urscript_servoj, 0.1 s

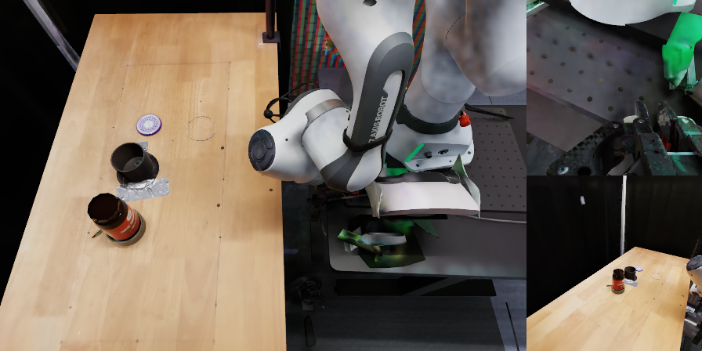R joints 15 14 15 -159 -1 130 4, 136 99 24, -62 -30 -73, -45 89 1, 18. Camera 322 485 745, 3 -45 -89, -100 -6 -1
servoj([0.2542, 0.2425, 0.2607, -2.7712, -0.0088, 2.2749, 0.0612])
rq_move(202)

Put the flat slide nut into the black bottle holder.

servoj([0.2600, 0.2652, 0.2505, -2.7845, -0.0322, 2.3087, 0.0741])
rq_move(199)
